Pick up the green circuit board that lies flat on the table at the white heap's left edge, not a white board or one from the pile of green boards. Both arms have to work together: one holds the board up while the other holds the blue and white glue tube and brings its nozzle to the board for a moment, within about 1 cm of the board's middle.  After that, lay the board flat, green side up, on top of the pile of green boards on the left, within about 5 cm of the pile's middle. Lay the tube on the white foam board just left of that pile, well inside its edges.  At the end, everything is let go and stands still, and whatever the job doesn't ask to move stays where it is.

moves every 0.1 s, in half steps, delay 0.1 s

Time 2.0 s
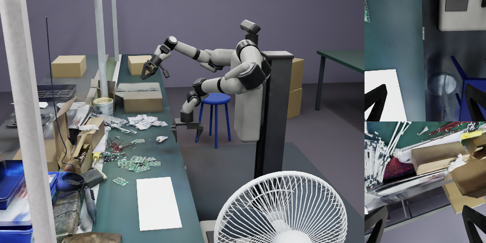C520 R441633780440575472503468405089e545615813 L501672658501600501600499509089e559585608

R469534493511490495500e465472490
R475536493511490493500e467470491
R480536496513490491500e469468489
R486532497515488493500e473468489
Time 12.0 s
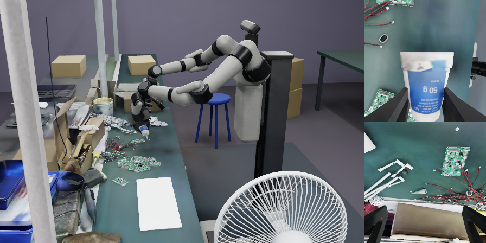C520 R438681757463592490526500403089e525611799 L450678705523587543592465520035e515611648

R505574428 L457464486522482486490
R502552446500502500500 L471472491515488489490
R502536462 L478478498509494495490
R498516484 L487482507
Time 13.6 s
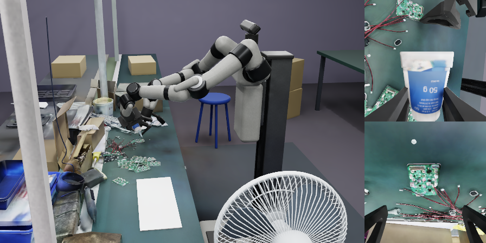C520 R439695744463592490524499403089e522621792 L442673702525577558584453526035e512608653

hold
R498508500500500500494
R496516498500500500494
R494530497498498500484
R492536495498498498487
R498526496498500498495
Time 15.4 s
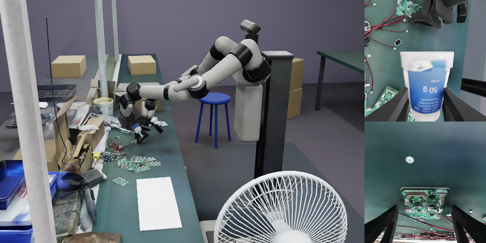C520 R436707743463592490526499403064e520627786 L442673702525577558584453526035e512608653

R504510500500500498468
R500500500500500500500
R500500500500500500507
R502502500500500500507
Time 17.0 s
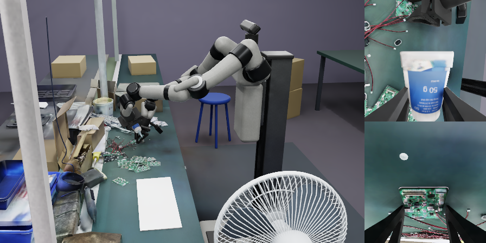C520 R436707742462592489526500403049e520627786 L442673702525577558584453526035e512608653

R502508502498500498483
R500500500500500500490
R500500500500500500490
R502502500500500500490
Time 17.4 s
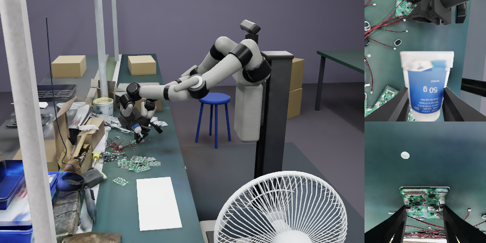C520 R435707742462592489526499404043e520627786 L442673702525577558584453526035e512608653

hold
R506492501 L502496502504498500490
R512484501 L502492502506496499490
R524468500496500500490 L505488507515492495490
R534458499494500499490 L505484507521488492490
R541458472485498505490 L505482507523486490490e508506481
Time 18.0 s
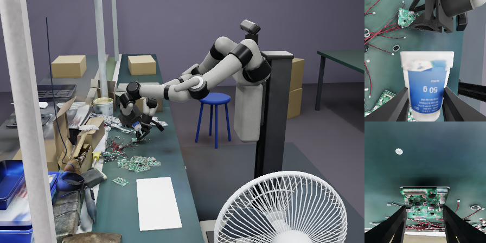C520 R439702740461591486527497404043e522626790 L441669703524573564583451525035e512608651

R542462446477498510490 L509488509523486490490e508508479
R550472423469496509490 L507484509523486490490
R553476415467496507490 L509484509525486491490
R551476415465496508490 L509484509525486491490
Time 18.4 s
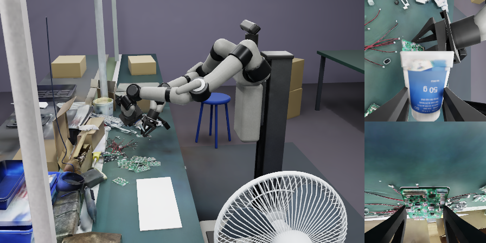C520 R447693727455584470530482406043e529626797 L442664706521560577578442524035e514610647

R549472413465496510490 L509486509525486491490
R542474420465494508490 L507484509525486491490
R536474425465494508490 L507486509525486491490
R525472432467496511490 L508490503525488491490
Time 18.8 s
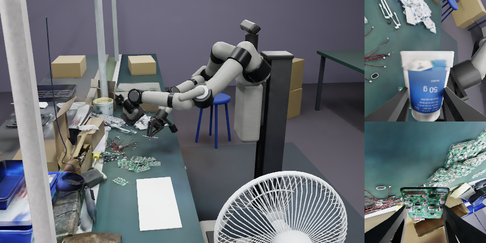C520 R456687710451570448534461415043e535631798 L443660708516544588573435520035e517616643

R527468430465496512490 L510496499525488491490
R525470432465494510490 L512512483523488490490
R525472434467494511490 L513526471521488490490
R515478453475496508490 L513532467517490492490
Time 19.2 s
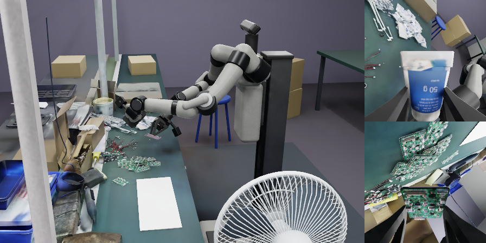C520 R460681697447551432541445427043e539637797 L444659707510528595568428514035e521622640

R514484465483496504490 L515530471513494493490
R504490484494500503490 L514518485508496497490
R503496494 L511508493506498499490
L506502497
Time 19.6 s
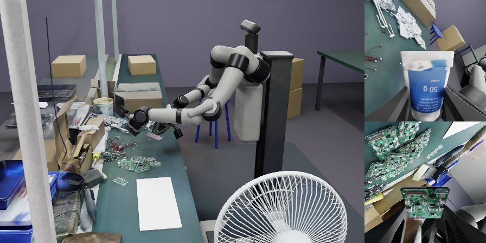C520 R462678691447543427543440433043e540641794 L447664703507522597565425512035e525627637

hold
hold
hold
hold
hold
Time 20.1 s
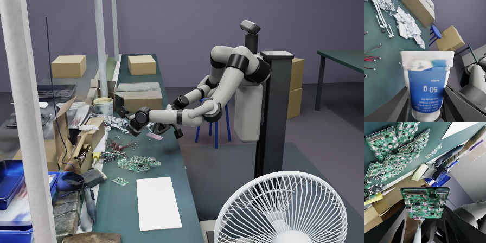C520 R462678691447543427543440433043e541641794 L447664702506521598565425512035e525628636

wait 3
L502502498
L505504494
L507504495
L507504495
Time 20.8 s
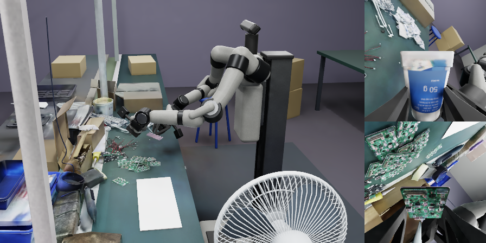C520 R462678691447543427543440433043e541641794 L448665702506521598565425512035e526628636

L507504495
L507506495
L507506495
L505506494
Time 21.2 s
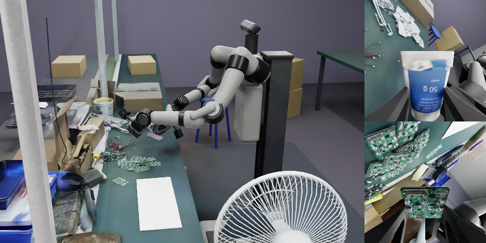C520 R462678691447543427543440433043e541641794 L449665701506520598565425511035e527629635

L503506494
L499506494
L497506494
L497506494
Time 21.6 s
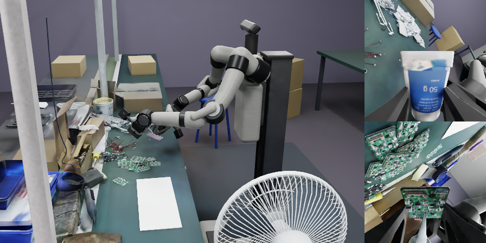C520 R462678691447543427543440433043e541641794 L449666699506520598565425512035e528629634

L496506496
L497508494
L500500500500500500490
hold
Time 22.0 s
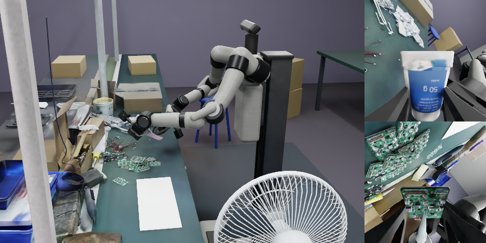C520 R462678691447543427543440433043e541641794 L449666699506519598565424510035e527629634

hold
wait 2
L494496503
L491490507
L483474512
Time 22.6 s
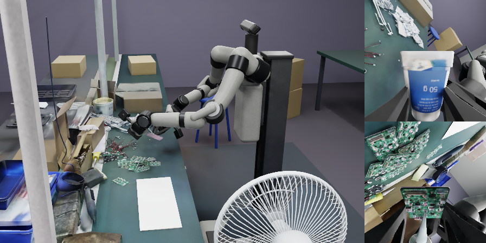C520 R462678691447543427543440433043e541641794 L449666699506519598565424510035e527628635

L474456515496502502490
R498502498504498498490 L477442506487506505490
R498504496506498499490 L487436493479508508490
R499510494512500497490 L502460462471510509490
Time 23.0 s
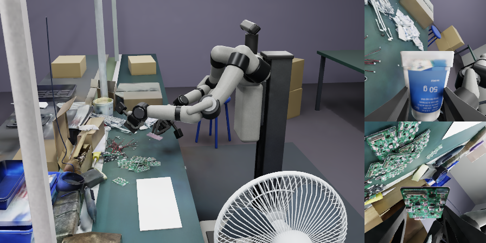C520 R462678691447543427544440432043e540641794 L445658701507524597565426513035e524623636

R501516490517500494490 L514490437465512508490
R499514490519498492490 L521526410463512506490
R495512491519498494490 L524542398463512508490
R497514492519498494490 L526546398465512510490
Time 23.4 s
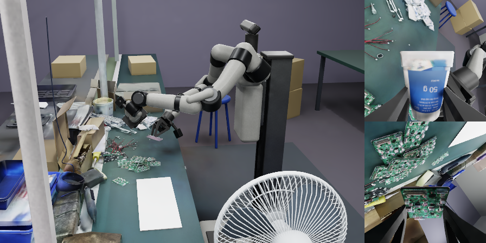C520 R462680689448553433542447426043e537640792 L447657687513546588571434524035e524614630

R501516490519498494490 L526544398465512508490
R499514490519498494490 L525544396465512508490
R499514490519498494490 L525542396465512508490
R497514490519500494490 L527542396463512508490e523462474
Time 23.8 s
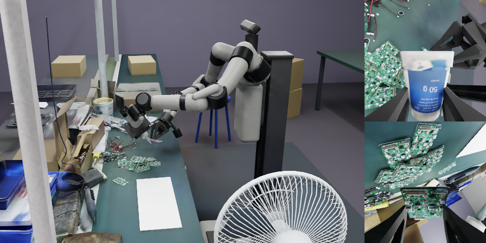C520 R461682688451563440541456420043e532639789 L452667667515567573578447533035e529608623

R499514490519500494490 L528542398463512508490e522462478
R493514485519498494490 L521540392463512510490
R490516483521498492490 L520540387463512510490
R478514476521498492490 L523546392463510508490
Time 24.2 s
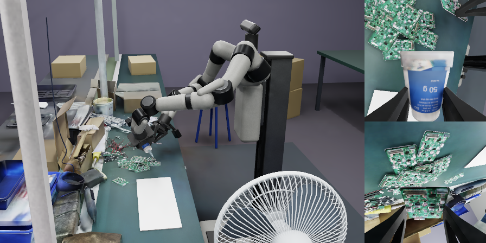C520 R460685686453573450539466415043e527638784 L458676647516584552584461536035e534603618

R473514469521498494490 L527548394463510508490
R467512466523498494490 L527546394463512508490
R471514465523496492490 L527546396465512508490
R468512463521496494490 L527546396465512508490
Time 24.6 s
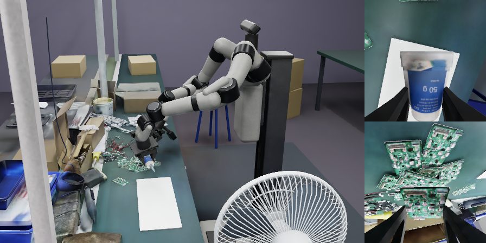C520 R454689681457582462538479410043e519637773 L461684625513595528590477538035e539601615

R470512463521498494490 L533550395463512506490
R469512465523498494490 L535552395463512506490
R470512463523496494490 L531550397465512506490
R471510467519496494490 L529548409469508505490
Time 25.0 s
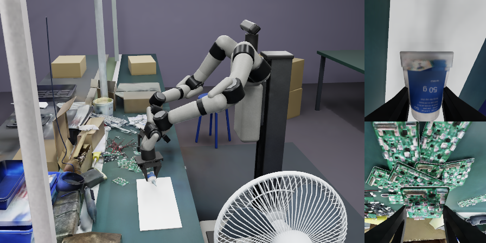C520 R447693675462589476539491408043e512633758 L466693605507600502594493533035e542601613

R475510473515498495490 L528546422476506504490
R484514482506500499490 L518542458486506501490
R495518489 L512538479492502499490
R500524496 L507532493
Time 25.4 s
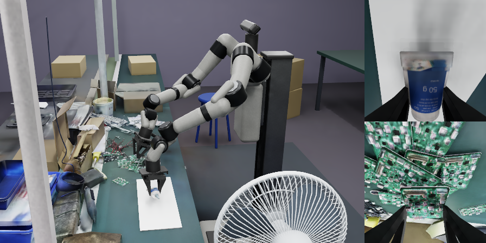C520 R443696670463591483540499408043e508628746 L470700591504599487595501531035e544604612

R500532504 L502532502
R504526504 L502524500
R506516499 L500516498
R504510496 L500506498
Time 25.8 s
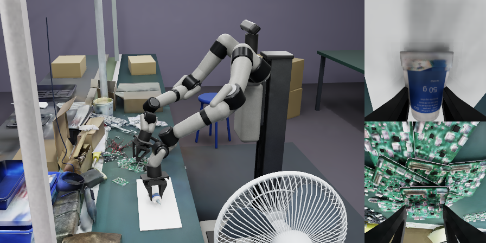C520 R442700671463592483539499408043e508629744 L470706592504599487595500531035e543607613

R504508498 L500504496
R504508500 L500502496
R504506500 L500502496
R504506500 L500502496
R504506500
R504506500
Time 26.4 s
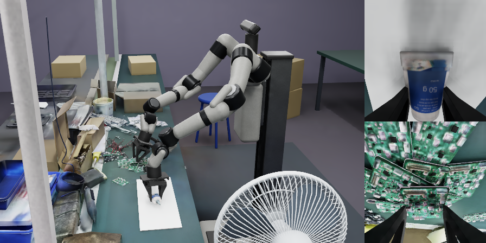C520 R442700671463592483539499408043e509629744 L470706591504599486595500531035e543607613

hold
hold
hold
R500500500502500500516 L500500500500500500526
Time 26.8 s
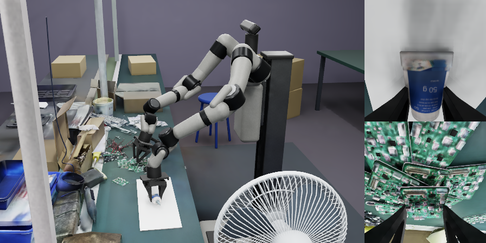C520 R443701671464592483539499408043e509629744 L470706591504599486595500530035e543607613

R500500500502500500516 L500500500500500500526
R500500500502500500511 L502502500500500500518
hold
hold
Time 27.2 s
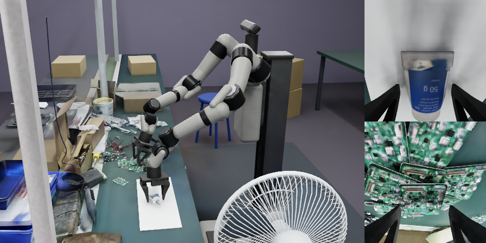C520 R443701670464592483540498408057e509629744 L470706591504599486595501530059e543607613

hold
hold
R502478502 L500478502
R506458503 L500456502
